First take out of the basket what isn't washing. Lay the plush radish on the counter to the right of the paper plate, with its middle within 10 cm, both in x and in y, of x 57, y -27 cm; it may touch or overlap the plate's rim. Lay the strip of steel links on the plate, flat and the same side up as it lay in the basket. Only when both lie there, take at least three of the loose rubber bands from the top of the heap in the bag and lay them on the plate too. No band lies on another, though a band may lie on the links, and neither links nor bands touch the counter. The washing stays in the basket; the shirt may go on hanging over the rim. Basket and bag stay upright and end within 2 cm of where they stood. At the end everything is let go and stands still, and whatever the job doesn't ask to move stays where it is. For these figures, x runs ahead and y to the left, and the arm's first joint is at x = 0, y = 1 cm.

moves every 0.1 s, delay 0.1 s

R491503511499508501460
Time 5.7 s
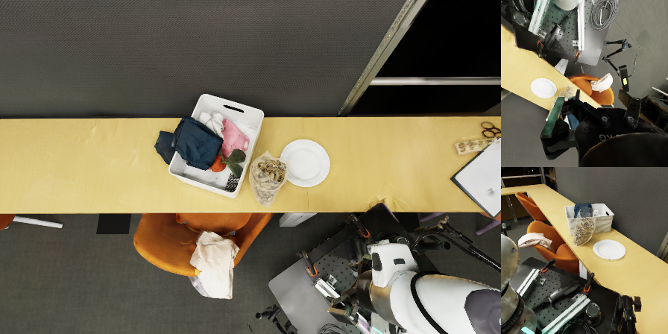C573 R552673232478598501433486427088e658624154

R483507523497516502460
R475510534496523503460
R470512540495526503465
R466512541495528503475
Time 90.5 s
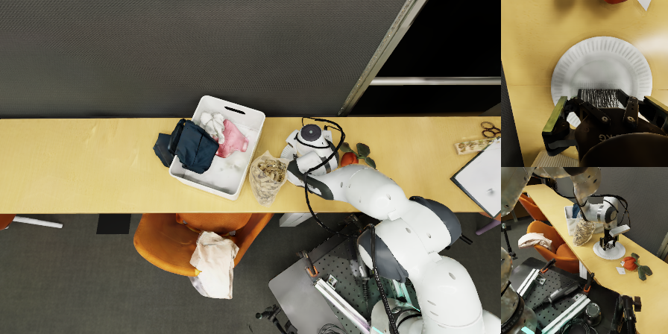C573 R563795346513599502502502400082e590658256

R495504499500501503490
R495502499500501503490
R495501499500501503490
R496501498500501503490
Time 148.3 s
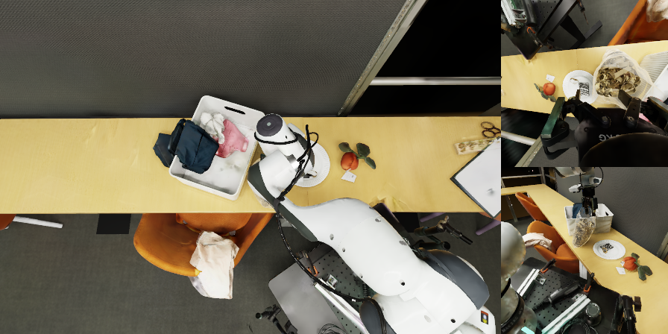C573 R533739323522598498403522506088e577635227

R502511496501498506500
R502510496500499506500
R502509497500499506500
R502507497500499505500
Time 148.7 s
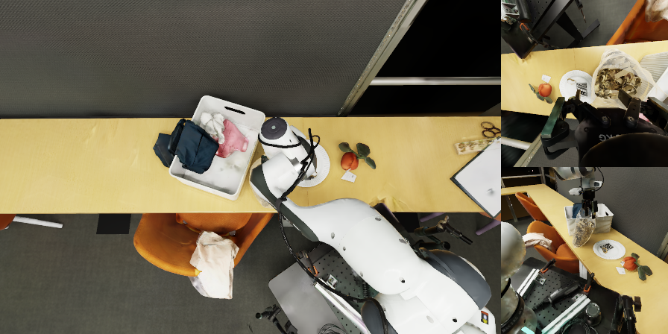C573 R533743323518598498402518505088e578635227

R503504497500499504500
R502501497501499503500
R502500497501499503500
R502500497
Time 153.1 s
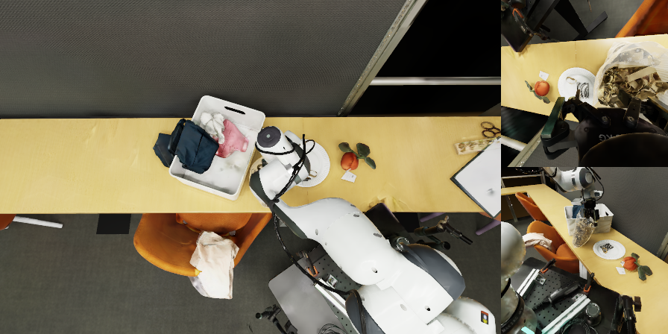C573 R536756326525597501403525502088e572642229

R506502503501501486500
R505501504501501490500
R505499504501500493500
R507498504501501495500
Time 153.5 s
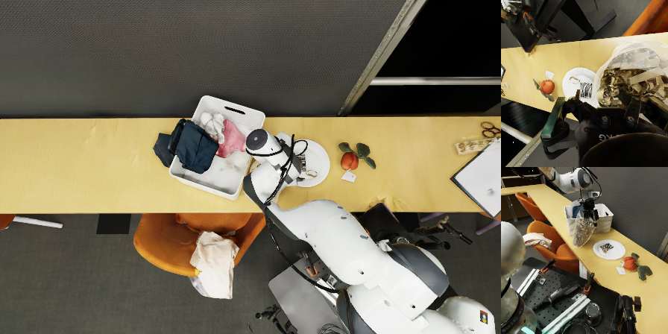C573 R537757326534594501406534502088e569646230

R509497502501501493500
R511496501501501490500
R511496500501500488500
R510496500501500487500
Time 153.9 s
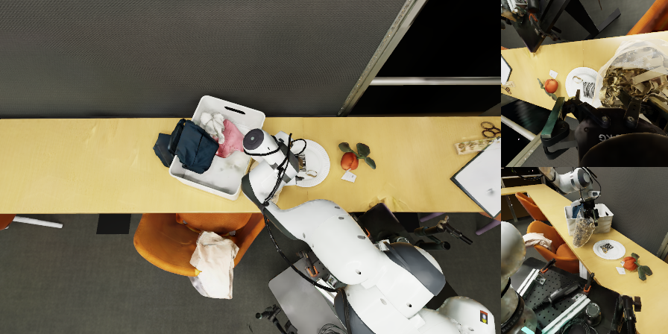C573 R538756326539592501408539502088e568648230

R509496500501500486500
R509496500501501486500
R507497501501501490500
R506499502501501493500
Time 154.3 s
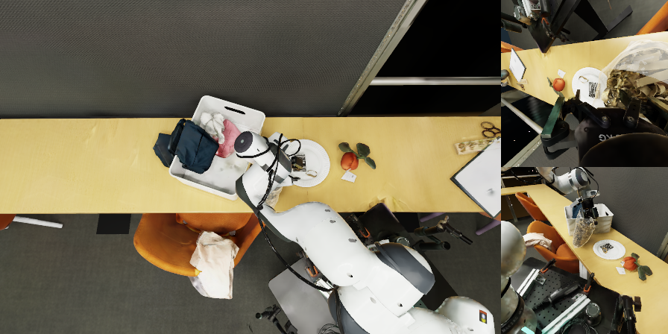C573 R540755326549587501413549502088e566651230

R506499502501500496500
R506500502501500497500
R506500502
R506500502
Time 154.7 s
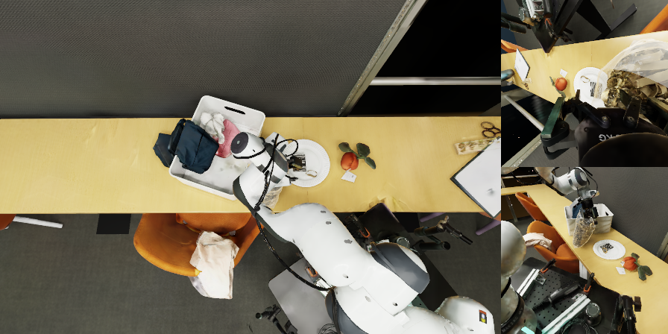C573 R540755326552586501414552502088e565653230

R505500501
R504500500
R502501499
hold
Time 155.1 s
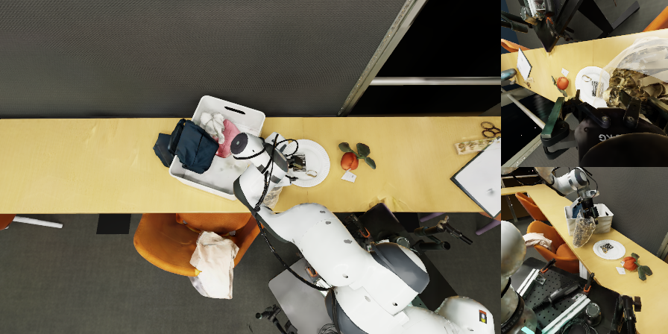C573 R541755326553585502415553503088e565653230

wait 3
R501499502501496496500
R501497505503491492500
R501497504503492491500
R501498502502494491500
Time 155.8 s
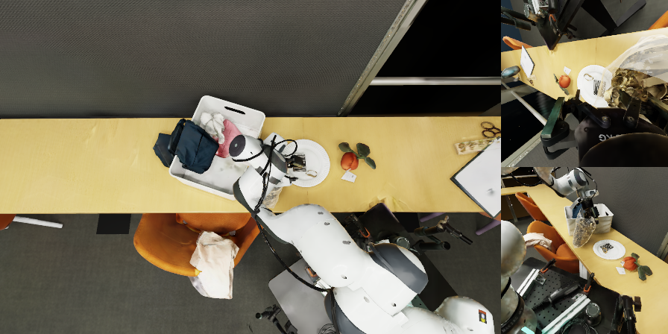C573 R542754327557582505418557501088e564654230

R501499501501497495500
R501500501500498497500
R501498501
R501496501
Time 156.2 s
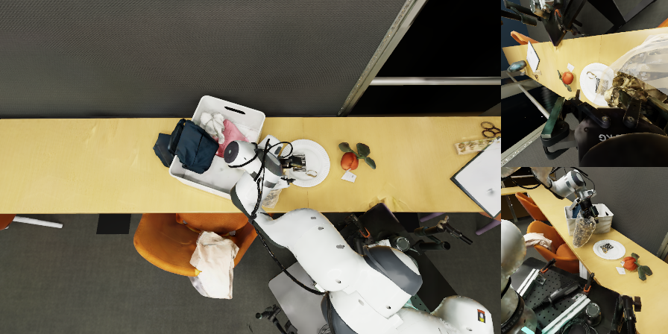C573 R542754327561579509421561499088e563655229

R500494501
R500493501
R499492501
R498490501
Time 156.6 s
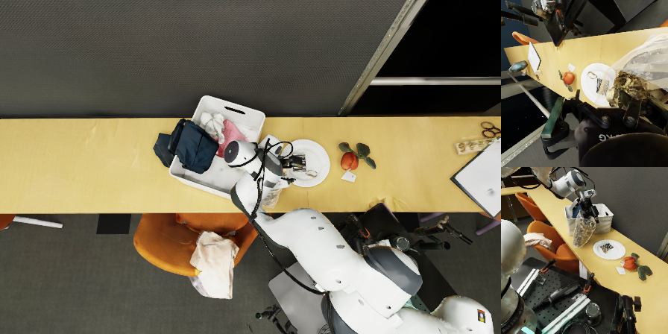C573 R543753327562578508421562499088e563655229

R497491501
R497491501
R497492500
R497493500
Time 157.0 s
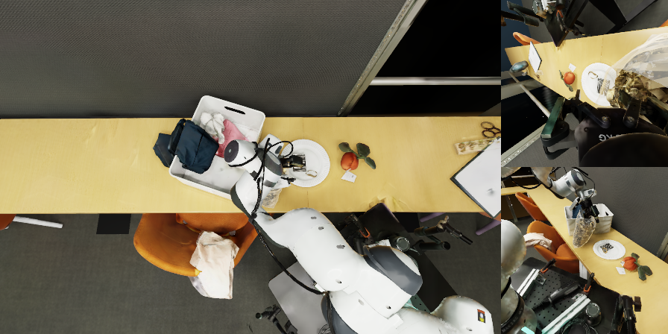C573 R543752327562578508422562499088e563655229

R497493500
R497493500
R497493500
R498495499
R499497499
R500498498
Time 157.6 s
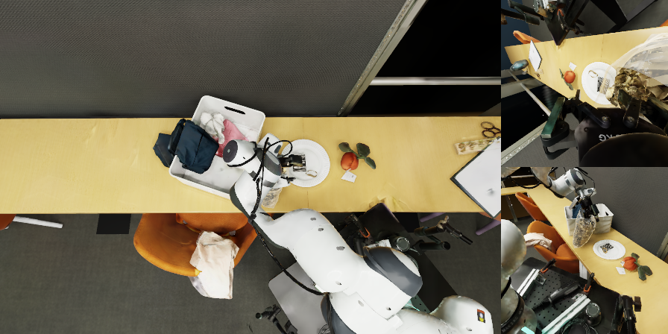C573 R542751328562578509422562498088e563655228

hold
hold
hold
R501501499
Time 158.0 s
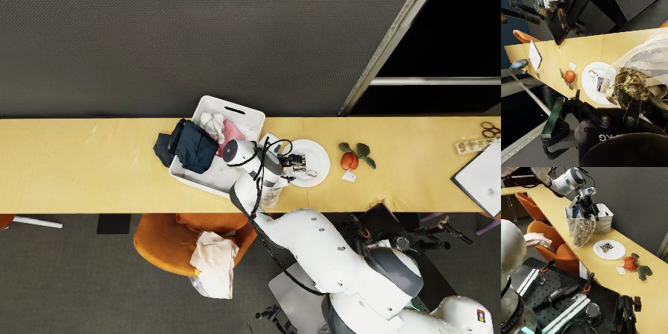C573 R542750328562578509422562498088e563655228

R501502499
R501502499
R500502499
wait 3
R499498499
R500496499
R500494499500501502500
R500492498
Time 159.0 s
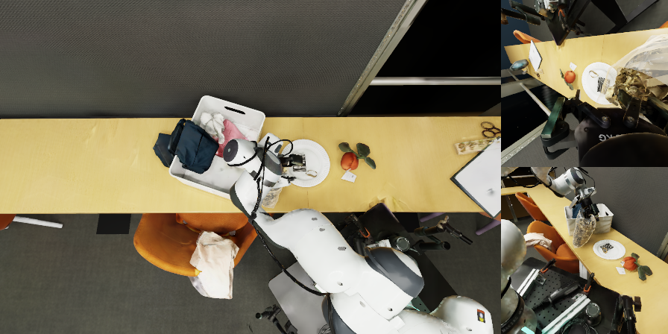C573 R542750328562578509422562498088e563654228

R500491498500500503500
R501490499
R501490499500500503500
R500490499500500503500
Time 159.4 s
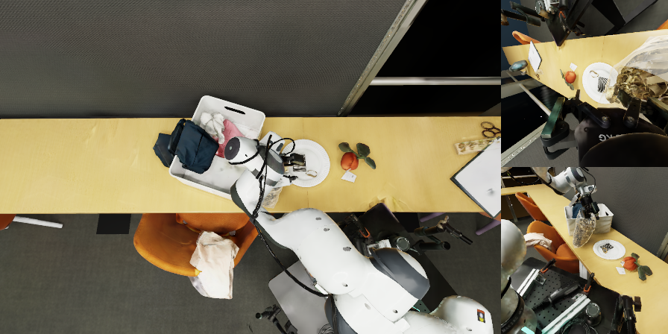C573 R543747327560579508420560498088e564652228

R500490500
R500490500
R500489500
R500488500500499499500
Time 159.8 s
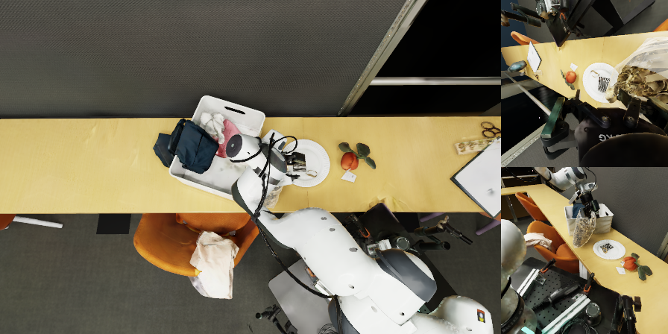C573 R543744327558581508419559498088e565649227

R500487500500499497500
R501486500501500495500
R500488502501500495500
R500491504502499496500
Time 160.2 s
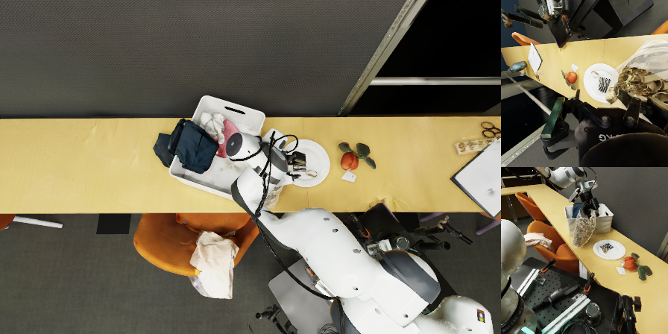C573 R543742326558581507419559498088e566648227

R500493505502499496500
R501495505502499496500
R501495505502499497500
R500496506502499497500
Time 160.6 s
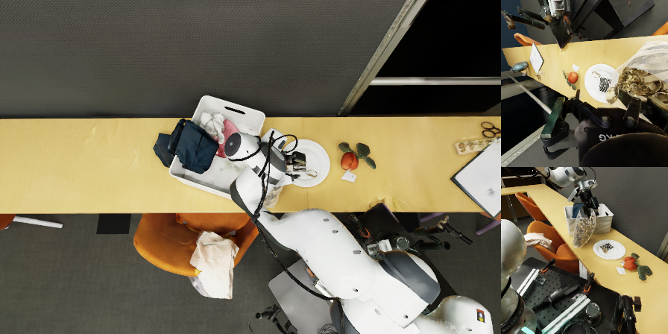C573 R543740326559580507420560498088e566648227

R500497505502499497500
R499498504
R499501504
R500502503
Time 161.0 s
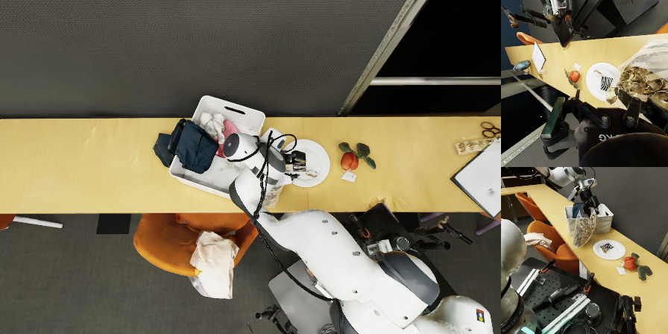C573 R543739326561579508421561498088e566648226

R500503503
R500502501
hold
hold
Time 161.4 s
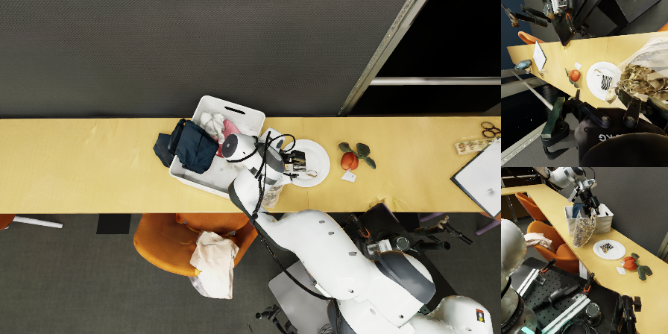C573 R543740327562578509422562498088e565650227

hold
hold
hold
hold
R497497499499500501460
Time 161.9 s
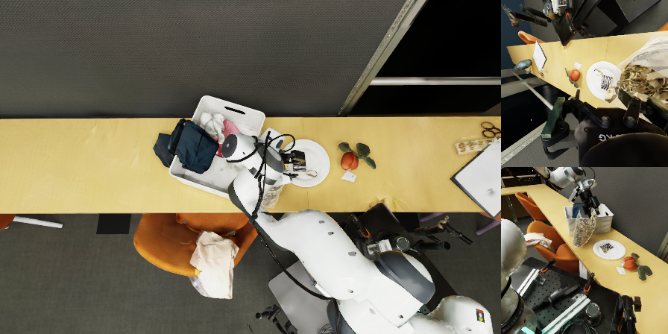C573 R542740327562578509422562498088e565650227

R493494499499500501460
R489492498499500501460
R487492498499500501460
R486495498499500501460
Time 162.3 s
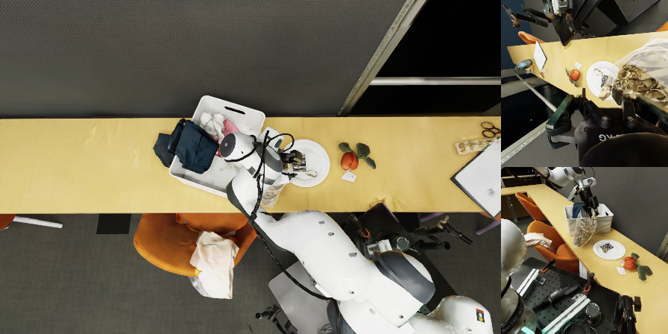C573 R541737327562578510422562498059e565650227

R486498499499500501460
R486502499499501500460
R486505500499501501466
R486507500499501501466
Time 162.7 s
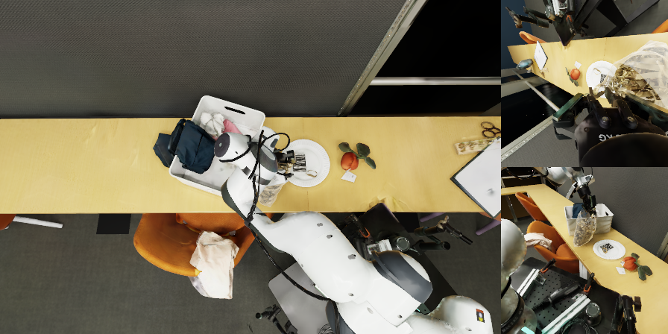C573 R538735327562578510422563498035e564651227

R486508500499501502466
R488501500498501504490
R490494500498501506490
R492479500498502509490
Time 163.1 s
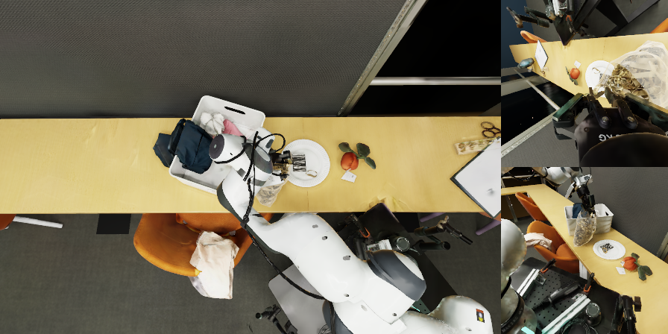C573 R535735327563577511423563498035e563653227

R495467500497501511490
R497455498497501513490
R499448496496501515490
R499463494496501512490
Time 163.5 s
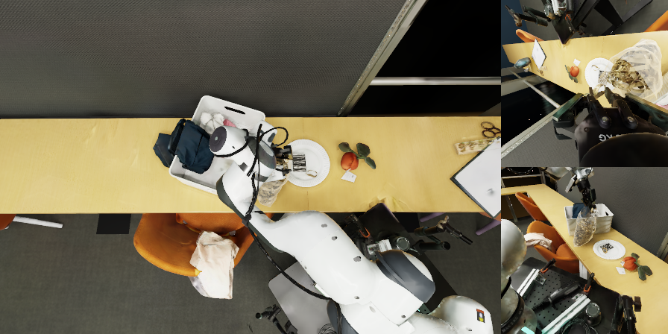C573 R534727329559580512420559499035e565650227

R500481492496501509490
R501498491496501506490
R500507492496500504490
R499510492497500503490
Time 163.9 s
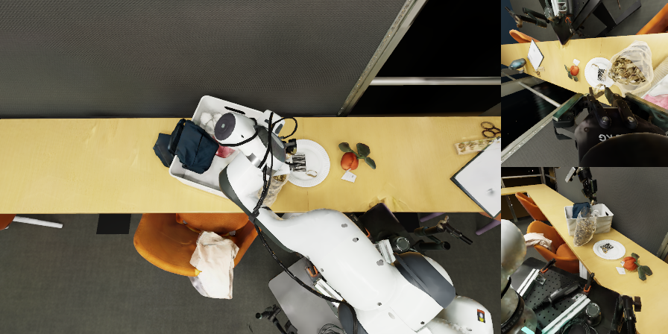C573 R534716329552584511415553499034e569643226

R498508493497500503490
R498505495498500503490
R498502498499499503490
hold
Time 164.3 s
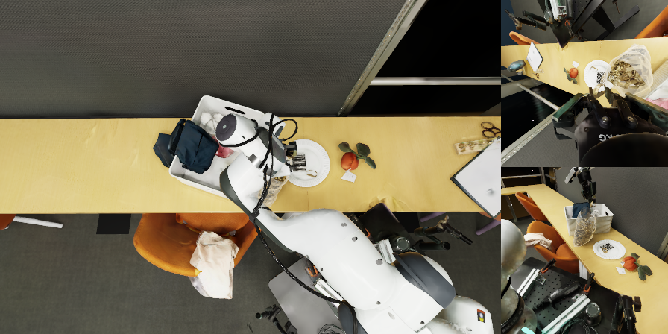C573 R534718327552585508415552498034e569643226

hold
hold
hold
hold
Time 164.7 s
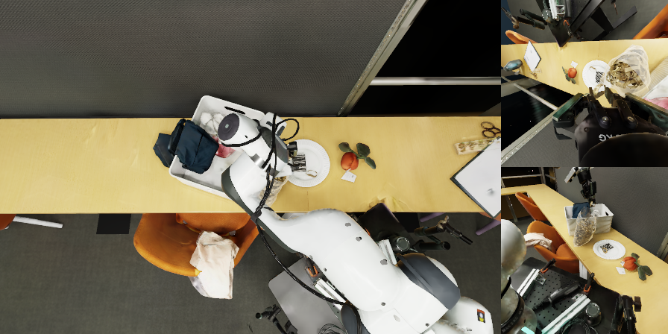C573 R534718327550586508414550497034e570642226

hold
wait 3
R513500508500506500490
R526500515501511501490
R538500520501516502490
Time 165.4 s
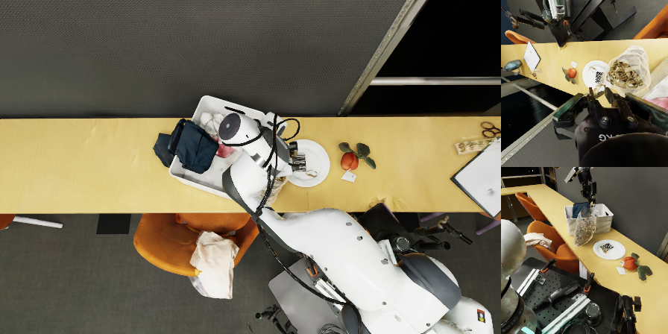C573 R535718327550587508413550498034e571642226

R544500522501519503490
R546499521501521503490
R544499519501521502490
R542500517500521502490
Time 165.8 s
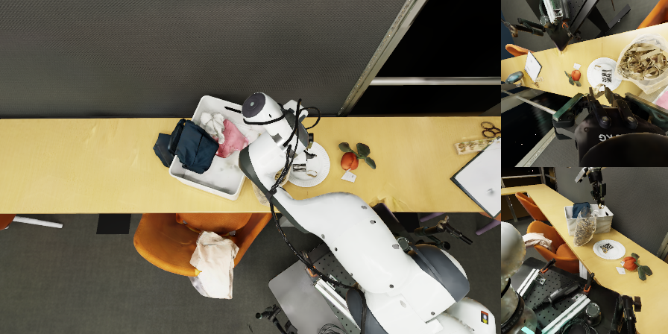C573 R548719335547588501412546512034e574641231

R541500516500521502490
R538500516501521501490
R537505517501522501490
R536511518501523501490
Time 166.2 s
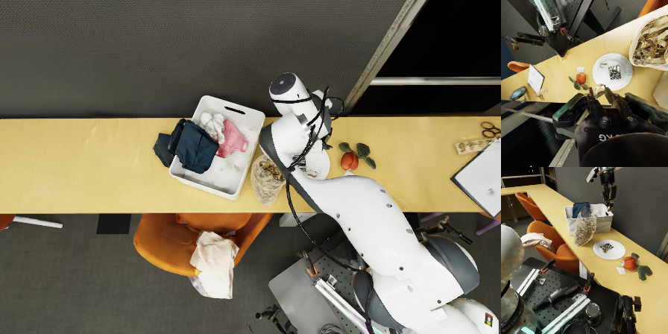C573 R561719340542590492414542529034e579641237

R527512515501520500490
R525521514500521500490
R522528512500522500490
R516526510500519499490
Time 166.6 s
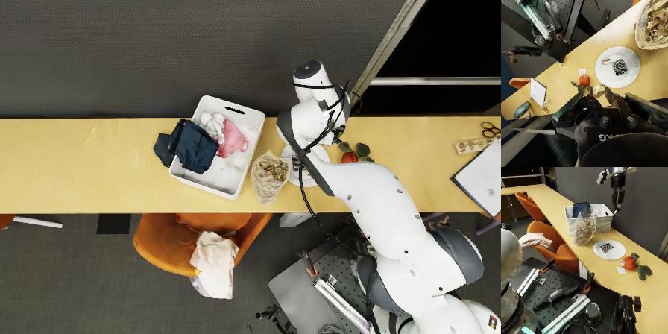C573 R571724344536592484420539545034e583644242

R514532508500519499490
R510537507501520499490
R507538506501519499490
R505542506501519500490
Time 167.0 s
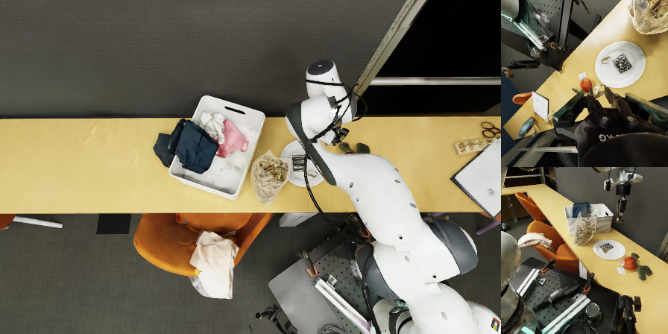C573 R576733345530593477428538559034e584648247

R504546506501519500490
R503549505501519500490
R503552504501519501490
R503553503501519501490
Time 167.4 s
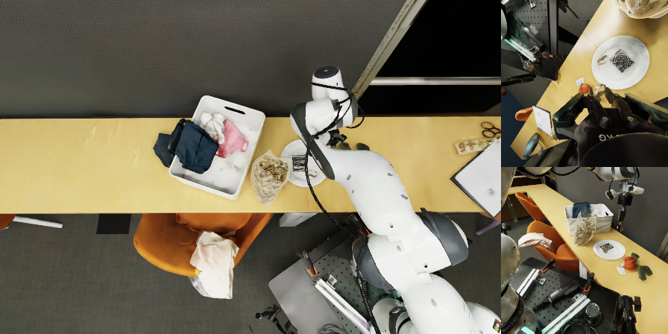C573 R578744346525593473438536569034e584652250

R503553502501519501490
R501538502501514500490
R500538501501509499490
R498540501501505499490
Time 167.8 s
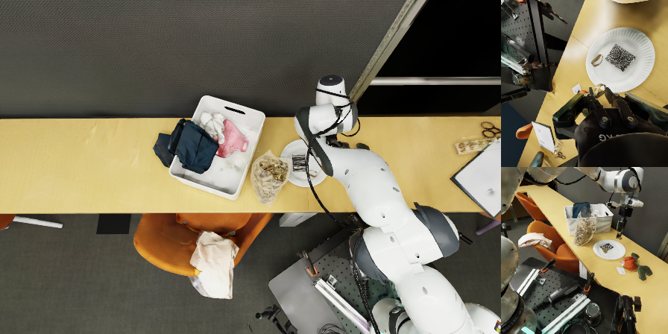C573 R579759346518594470449535579034e585658254

R497540500500504499490
R498546499500503499490
R499547500500503498490
R499544501
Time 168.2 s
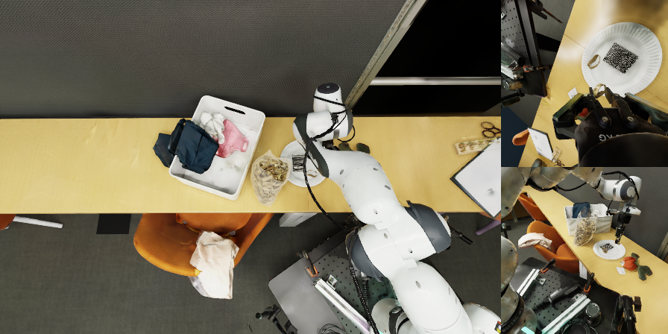C573 R579770346516594470451534580034e584663255

R499538502
R498532503
R498520504
R498517505
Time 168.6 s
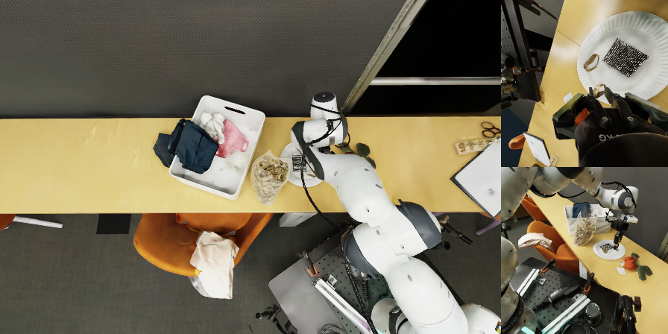C573 R579781345517594470451535580034e584668257

R498516505
R498517505
R498515504
R498514504
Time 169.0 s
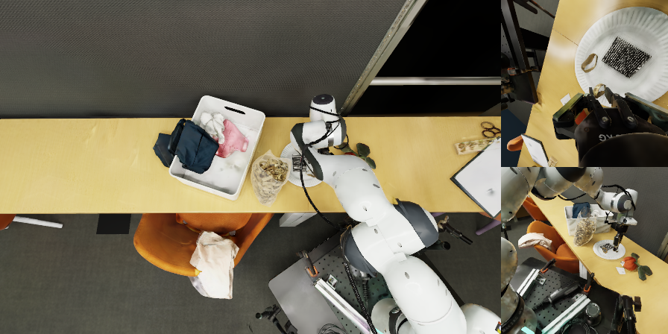C573 R579784345517594470452534580034e584670257

R498514504
R498514504
R498515504
R498515504
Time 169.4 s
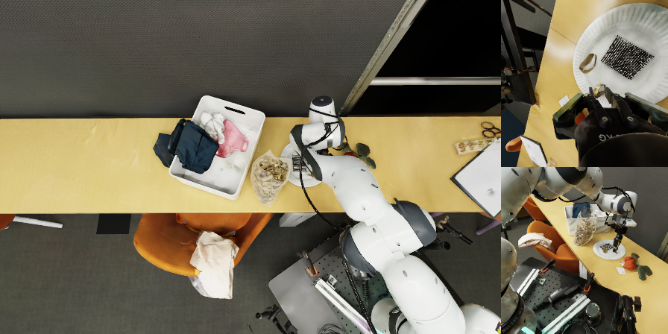C573 R579787345517594470452534580034e584672258

R499512504
R499509504
R499507504
R498506504
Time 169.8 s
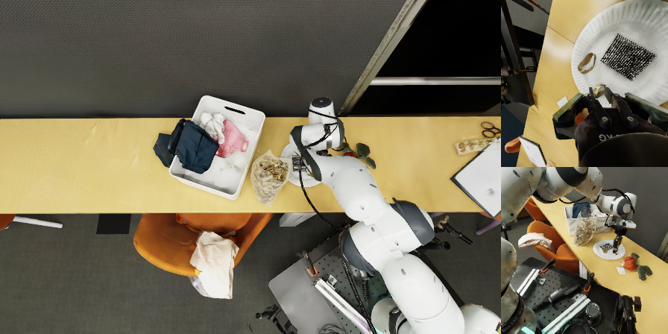C573 R579789345517594470452535580034e584673258

R498506504
R498505503
R499505502
R499505501
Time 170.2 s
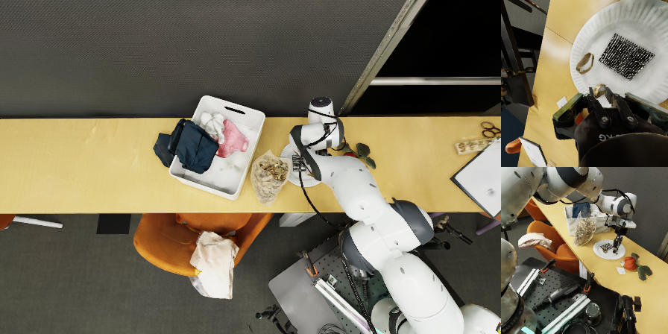C573 R578789346517594470453534581034e584674259

R500505501
R500505501
R500504501
R500504501
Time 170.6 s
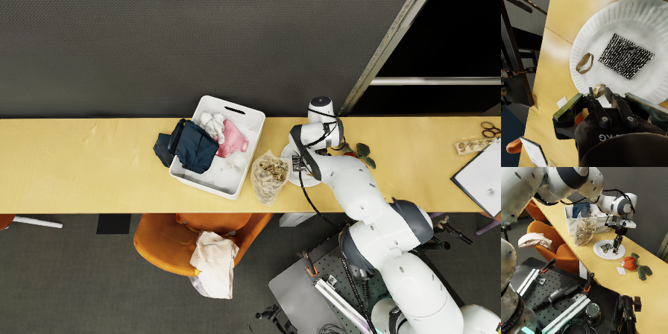C573 R578789346517594470453535581034e584675259

R500504501
R500502500500500500540
R500500499500500500540
R497481504500500500540
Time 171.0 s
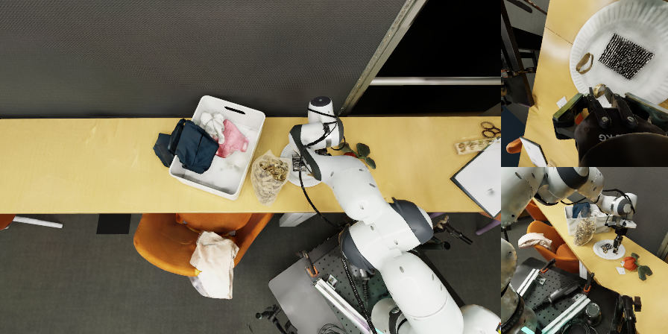C573 R578789346517594470453535581038e584675259

R495461510500500500540
R495439512503498503536
R498422510505496506526
R503411502507494510516
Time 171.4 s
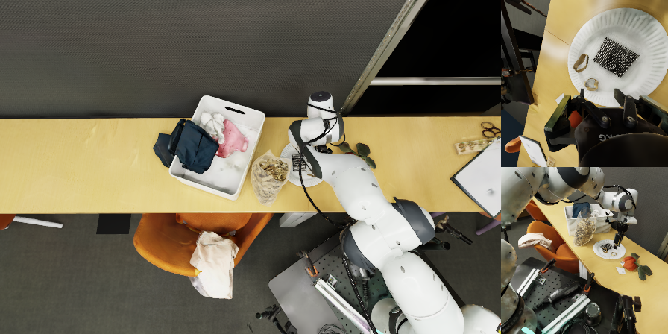C573 R576782351516595473452531582077e585672259

R506431492504494508506
R508432484505492510500
R510432479507491511500
R511426478510489513500
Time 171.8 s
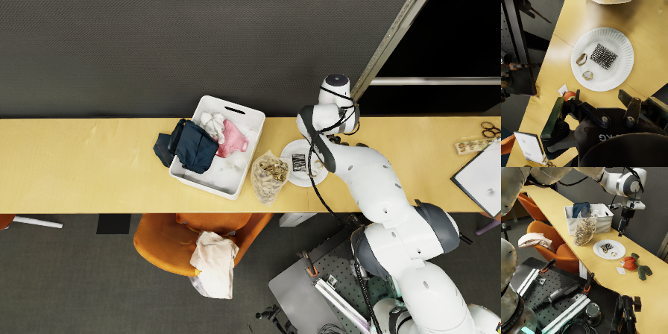C573 R576760355507598481447520582088e587657255

R511418475511489515500
R510414471511488517500
R502416467512488519500
R495420465512487520500
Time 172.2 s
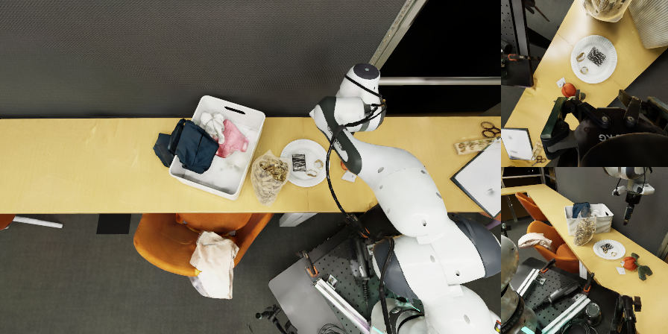C573 R578737357496600495438502578088e592639245

R477435460513486521500
R462447458514486522500
R453469457513487519500
R450486457511488516500
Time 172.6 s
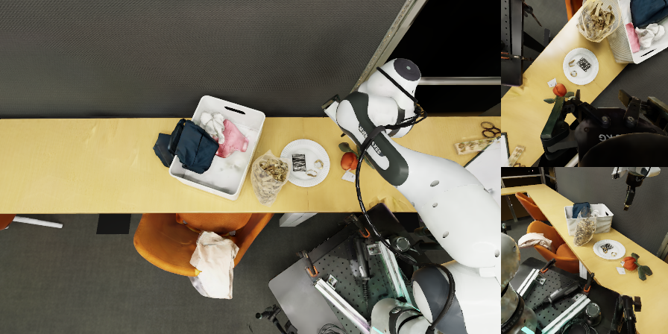C573 R571715353477597509432477570088e601624232

R452496460509489513500
R465502466506491510500
R467503469506492509500
R466502471507492509500
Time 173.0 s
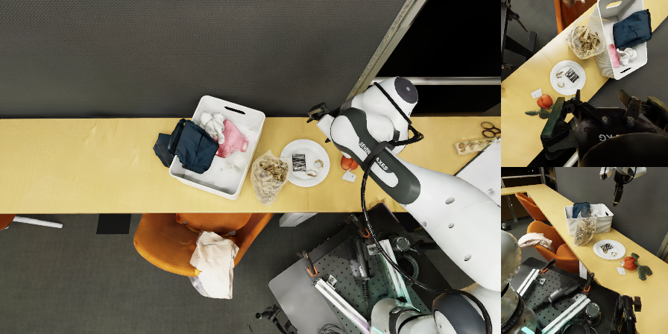C573 R556713347464592515431463562088e604619225

R461502471508492510500
R468501472507493508500
R467502472507493508500
R466501472507493508500
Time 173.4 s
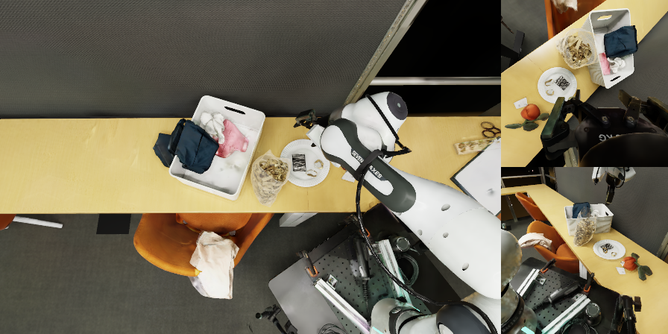C573 R544713344455587519432452556088e603618223

R462501471508492509500
R470501473507493507500
R469502473507493507500
R468501474508493507500
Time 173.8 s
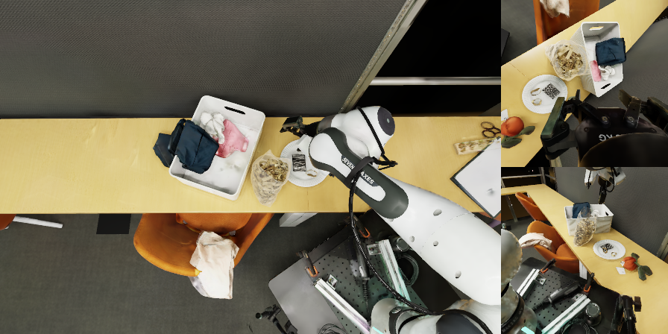C573 R532713340446581523434443549088e602618221

R466501474508493507500
R471502475507493505500
R477507478506494504500
R483510482506495503500
